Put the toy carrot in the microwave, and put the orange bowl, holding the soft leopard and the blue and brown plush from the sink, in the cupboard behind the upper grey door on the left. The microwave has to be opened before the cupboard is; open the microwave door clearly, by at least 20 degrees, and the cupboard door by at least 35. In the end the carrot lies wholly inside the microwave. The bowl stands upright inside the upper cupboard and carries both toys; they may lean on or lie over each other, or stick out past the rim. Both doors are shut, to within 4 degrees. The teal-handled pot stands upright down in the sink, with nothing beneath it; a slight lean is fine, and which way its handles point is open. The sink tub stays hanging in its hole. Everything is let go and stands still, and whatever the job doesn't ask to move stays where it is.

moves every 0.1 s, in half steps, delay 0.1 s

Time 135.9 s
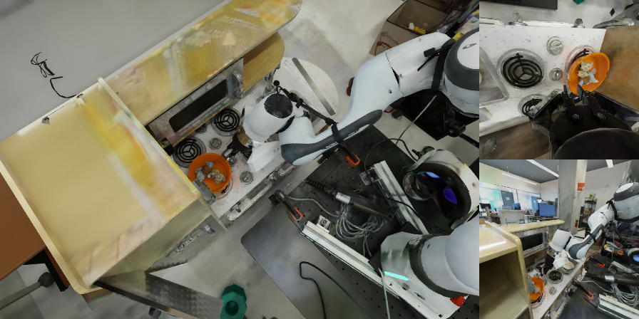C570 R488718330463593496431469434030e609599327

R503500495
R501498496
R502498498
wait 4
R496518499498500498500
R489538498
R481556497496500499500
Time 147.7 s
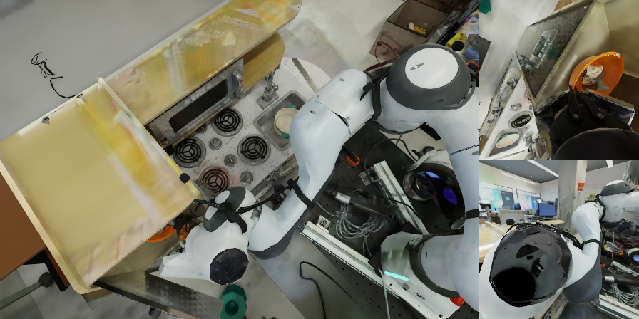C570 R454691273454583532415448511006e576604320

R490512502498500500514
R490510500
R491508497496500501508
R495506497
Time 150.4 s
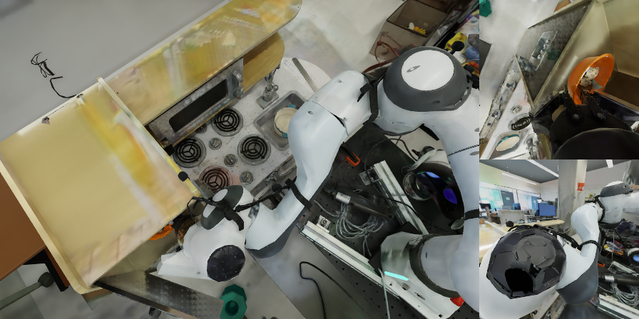C570 R453692273454583531415448513026e576604320

R505486495
R511474490
R520464483498498498500
R527462477493496497500
R541462465482494491500
R549464454474490488500
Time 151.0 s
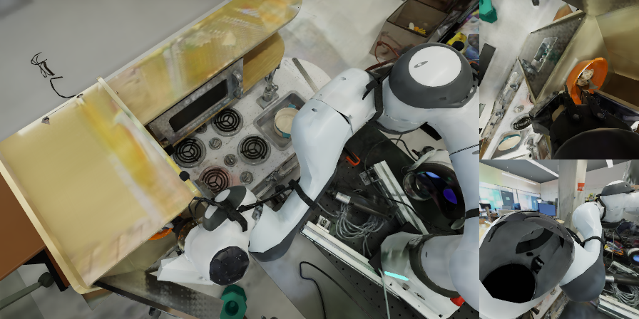C570 R455688269454585527415450513026e578603320

R556462443465488485500
R556462434459486484500e545478517
R539474451468490491500e530470509
R533474454471496486474
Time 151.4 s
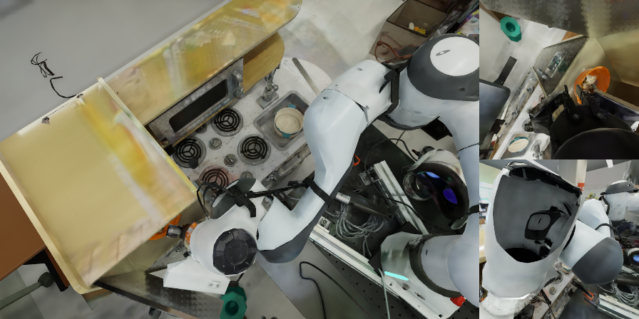C570 R464682259462592506409462517026e584602323

R535472454473500480474
R531466453475508472477
R526464457481514467487e463444482
R519468469486520462500e448436476
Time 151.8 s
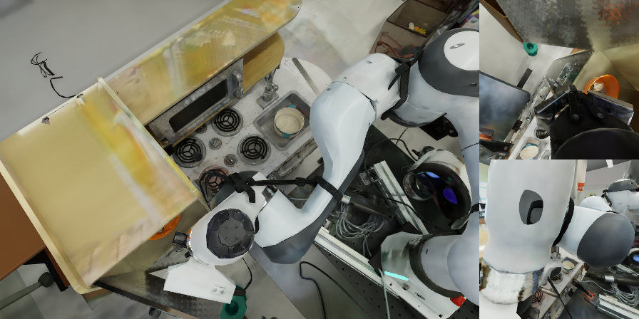C570 R470678252473596493406475522002e585599323

R510470474491522459500
R502460475497524458500
R495450470499524458500
R479428467509516470500
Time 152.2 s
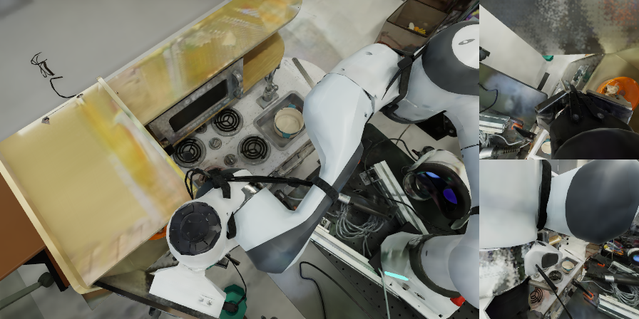C570 R476673246493599486405498531000e580593320

R462410468517508481500e417410434
R451396469527502492500e424394427
R448388476532498499500
R444382481537496502500
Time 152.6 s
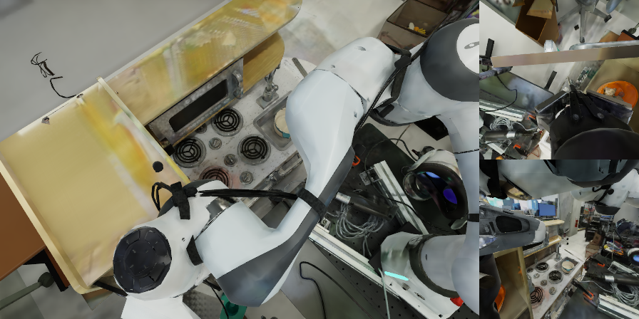C570 R474660238503599490405506532000e569585313

R443380483537494504500
R443380483535494505500
R443380483535494505500e455398398
R441390475531492505500e459406393
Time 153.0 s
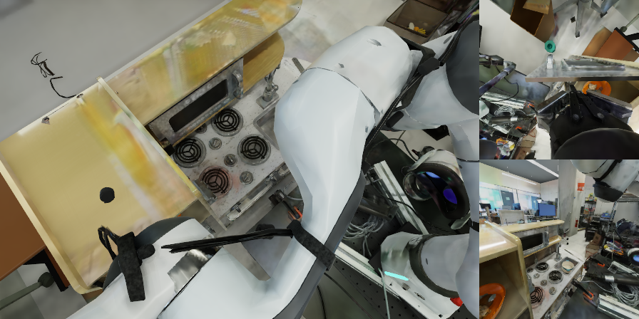C570 R468641232500600508404498526000e561570301

R440398469531490505500
R440428457528490508500
R443458446522490509500
R449500449517492507500
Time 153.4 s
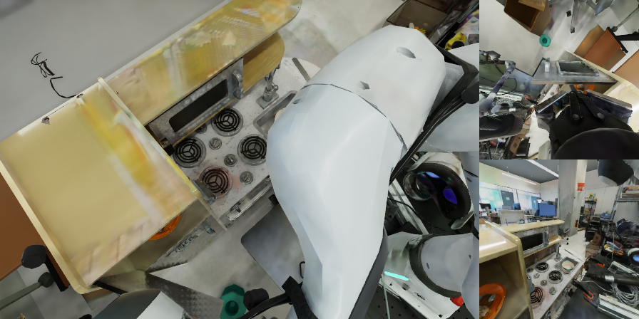C570 R462629222495598519402491519000e555562289

R452528465513494506500
R455532487511498504500
R458538503507500505500
R461538510503502506500e489502483
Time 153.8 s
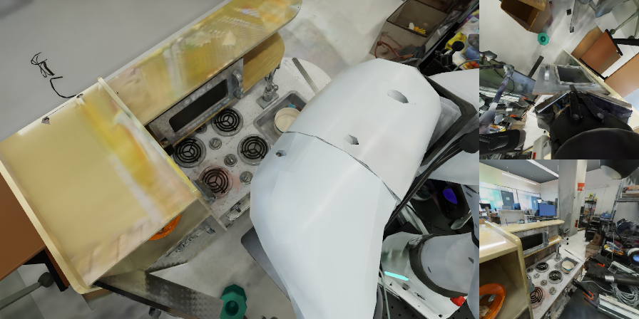C570 R461632216494597523401490514000e551560282

R463538512501502506500e492500489
R465536510501502506500
R471524509503502506500
R475520506503500508500
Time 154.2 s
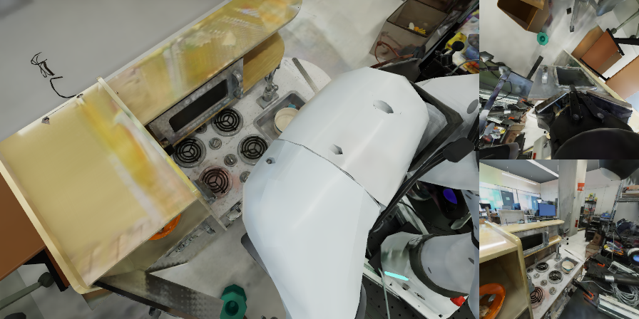C570 R459637216494597523402491515000e550561281

R474520504503500508500
R475522506503500508500
R475526508503502508500
R473526508503502508500e498490486
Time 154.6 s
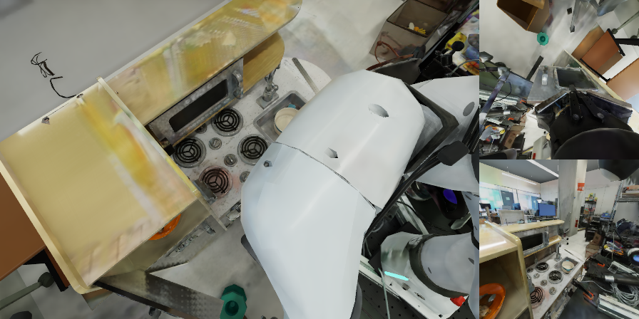C570 R460639216495597523401491515000e550562281

R473522506503502508500e499488484
R475516508503502508500
R479508507503502508500
R481502507503502508500
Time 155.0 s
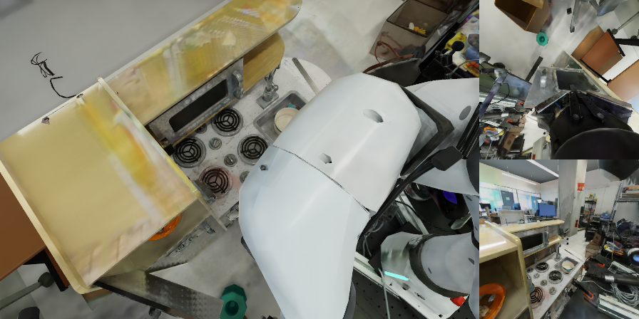C570 R459642216494597523402491515000e550562281

R481502507503502506500
R481502507503502506500
R485502506503502506500
R488502504
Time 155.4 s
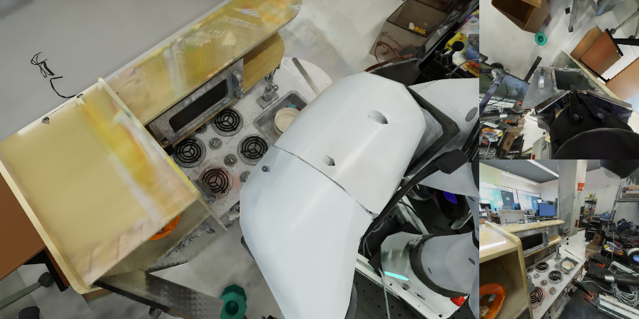C570 R457642217493597523402489515000e550561280

R492500501
R496500499
hold
hold
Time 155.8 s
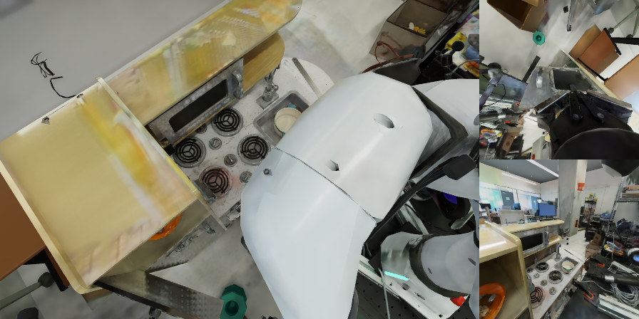C570 R457642217491597524402487515000e551560280

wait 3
R503500518
R510500535502498500500
R517500554504498501500
R525500565506496501500
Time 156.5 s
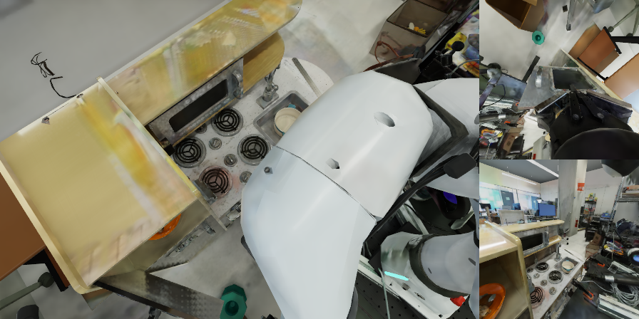C570 R456642220491596525402487516000e552559281

R531498568506494501500
R531496568509492503500
R529494570509490503500e551466530
R525494571511490502500e551464526
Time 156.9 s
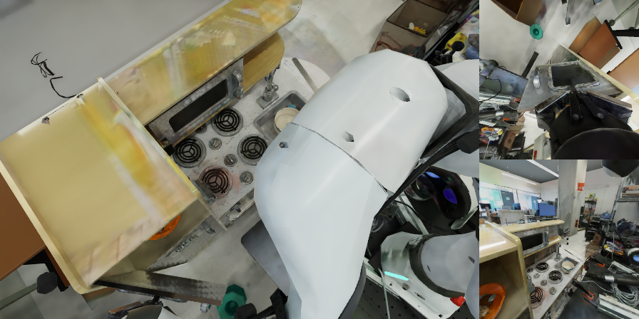C570 R458643228491596528402486516000e555558285

R522492572512488502500
R516492572513488504500
R509492571513488504500
R503494570513490504500
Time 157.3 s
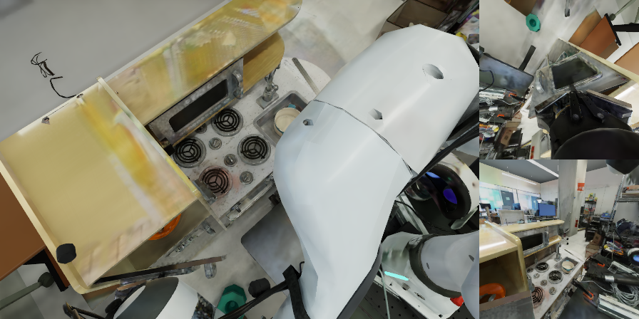C570 R459643238489594532402484513000e560555288

R504494552509492503500
R501494544508492501500
R498494541506490501500
R496496539508490501500
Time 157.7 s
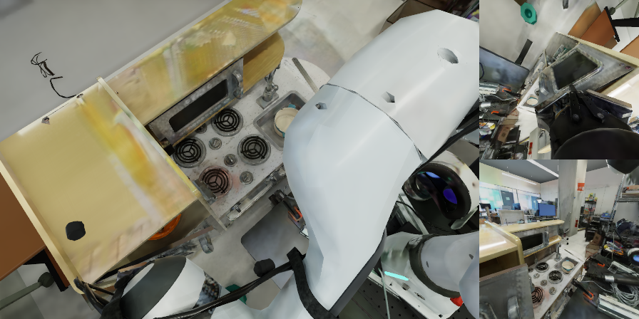C570 R458642246487593535402482511000e562554290

R497496535506492501500
R497496531506492501500
R498496527504492501500
R496496527504492501500
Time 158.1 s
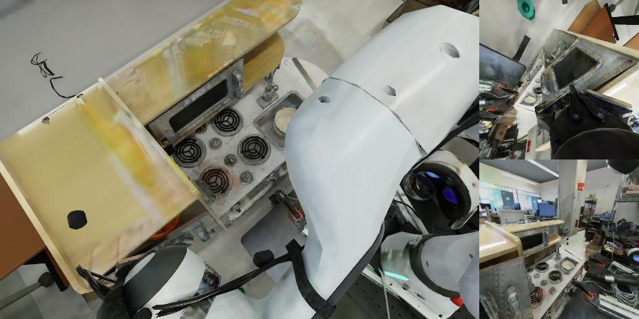C570 R457642250486592537402481509000e563554290

R499496520504494499500
R497496521504494499500
R495496521504494499500
R495494521504494501500
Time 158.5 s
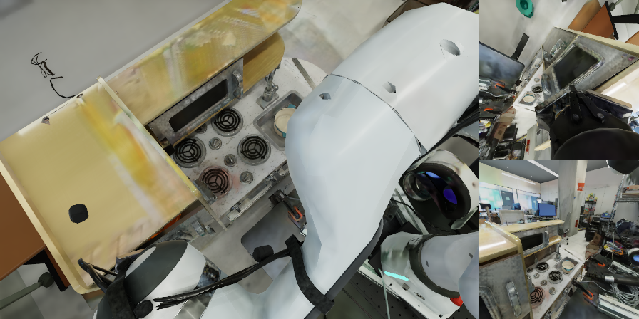C570 R457643252485591538402481509000e563554291

R495494519504494501500
R496494515502494500500
R500494512502494500500
R500494510502494500500
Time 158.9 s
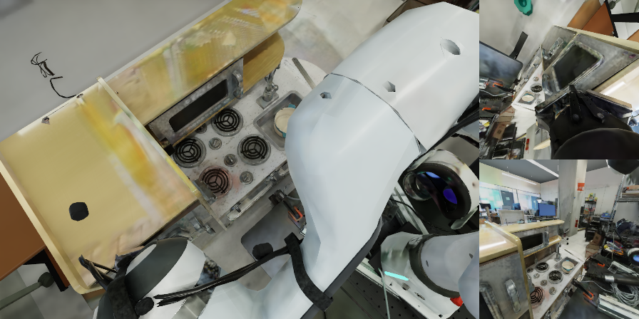C570 R456643253485591539402480508000e564553291

R499494508
R499494508
R501496504
hold
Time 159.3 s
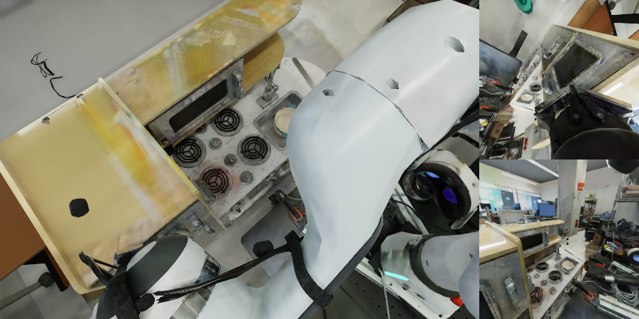C570 R456642254484591539402480506000e564553291

hold
R504502497
R504502497
R504502497
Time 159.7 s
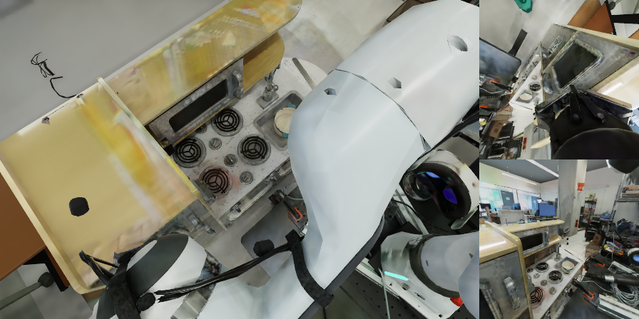C570 R456642254484590539402480505000e564553291

R504500497
hold
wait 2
R515490481
R527482467
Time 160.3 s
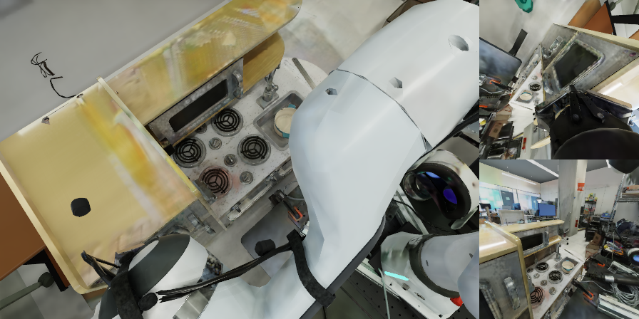C570 R456642254483591539402480505000e565552291

R536460460500502500540
R542442461500504498540
R542422471501506496540
R538410482501508496540
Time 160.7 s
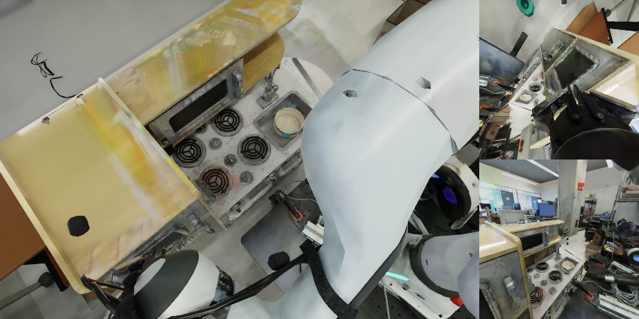C570 R459636248481591538402478503017e567550290

R531420491501508496540
R526434496501506496540
R518462501501504494540
R515480504501504492538
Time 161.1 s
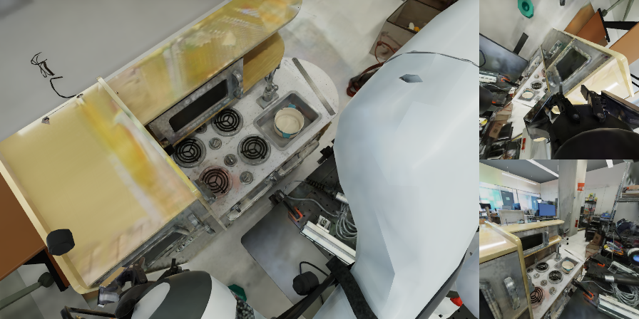C570 R462624245480590539403477504059e571546288

R513492506501504492529
R511496506499504492520
R511496504499504492510
R511496504499504492500
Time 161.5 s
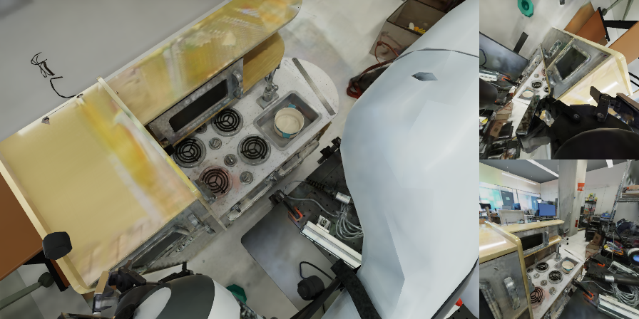C570 R462624245481590539403477504087e571545288

R507494503499502494500
R502492502
R498492500
R498494498
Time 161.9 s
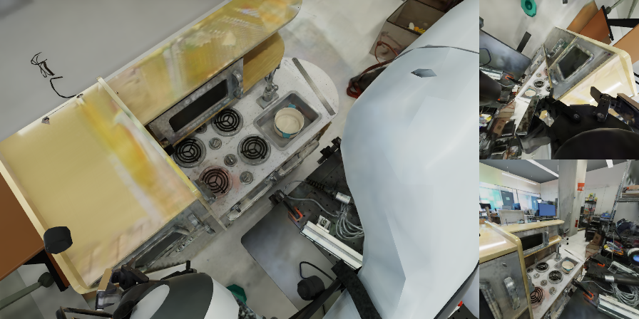C570 R464623246484590539402480505088e571545288

hold
hold
hold
hold
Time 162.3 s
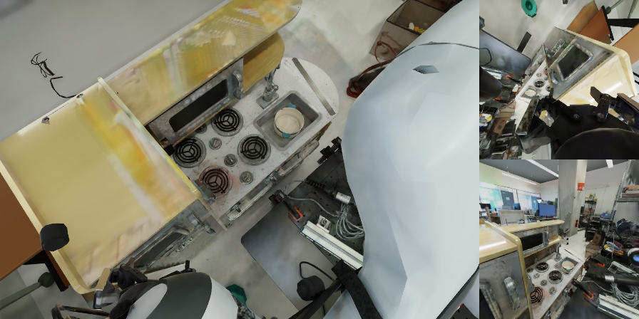C570 R464623246484591539402480506088e571545288

hold
hold
hold
hold
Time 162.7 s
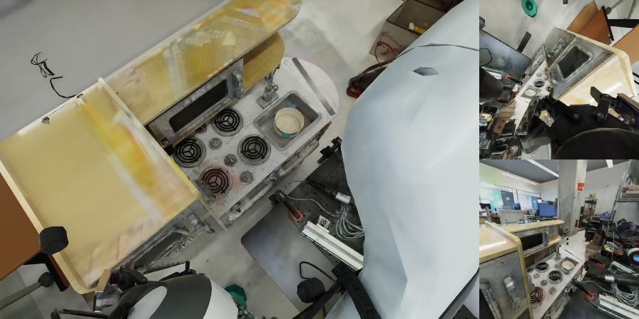C570 R464623245484591539402480505088e571545288

hold
hold
hold
hold
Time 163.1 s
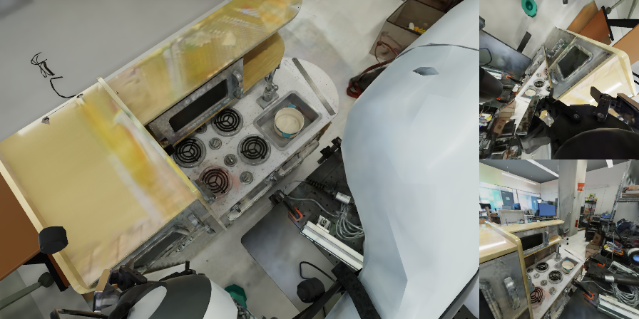C570 R464623246484591539402480505088e571545288

hold
hold
hold
hold
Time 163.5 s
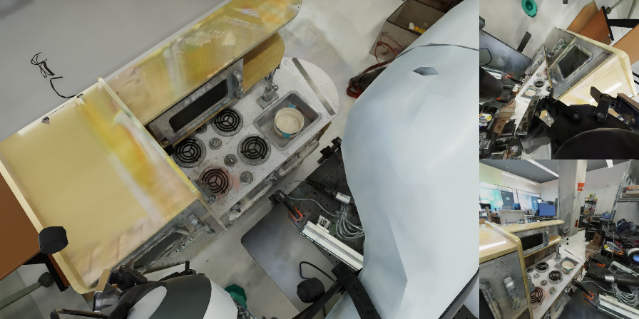C570 R464623246484591539402480505088e571545288

done
